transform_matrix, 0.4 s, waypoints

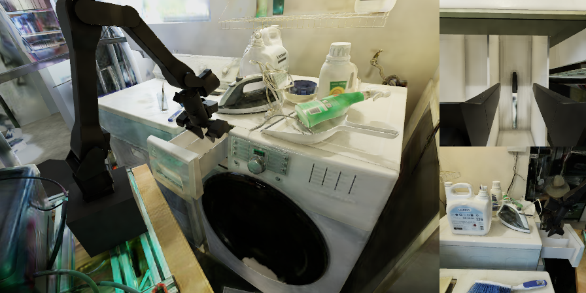R 348 108 -30, 27 12 -95, 41 -91 0, 45. Camera 97 -487 358, 37 75 -55, 87 -49 -7
matrix: 0.869 0.412 0.273 0.348 0.394 -0.911 0.120 0.108 0.299 0.004 -0.954 -0.030; gripper: 0.045

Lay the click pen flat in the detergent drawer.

matrix: 0.859 0.411 0.304 0.346 0.390 -0.911 0.130 0.107 0.330 0.007 -0.944 -0.004; gripper: 0.048
